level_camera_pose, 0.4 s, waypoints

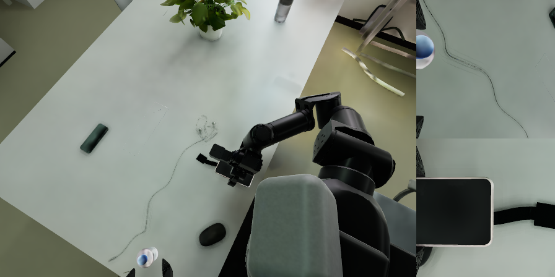R 116 954 191, -5 100 7, 43 -4 90, 76. L -198 833 -137, -20 72 66, 96 0 29, 92. Camera 1023, 0 94 34, 100 0 0
R529739298495600507543496590076 L451708216480572566596500529092

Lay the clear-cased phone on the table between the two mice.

R524740274495600506546497589045
